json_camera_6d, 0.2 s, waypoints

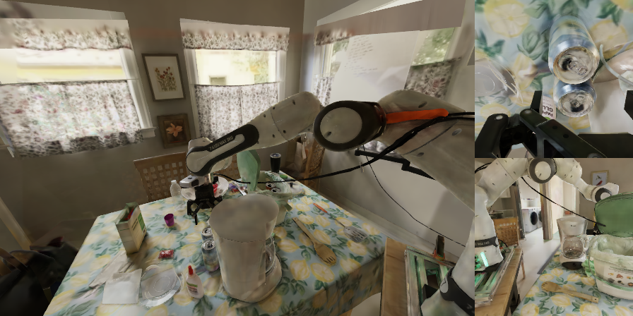R -123 267 685, 9 99 10, 99 -10 9, 84. Camera 662, -7 -93 -36
{"arm": {"position": [-0.123, 0.267, 0.685], "rotation": [-0.094, -0.088, 0.992, 0.991, -0.099, 0.085], "gripper": 0.084}}

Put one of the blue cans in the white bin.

{"arm": {"position": [-0.126, 0.273, 0.697], "rotation": [-0.088, -0.117, 0.989, 0.991, -0.112, 0.075], "gripper": 0.084}}
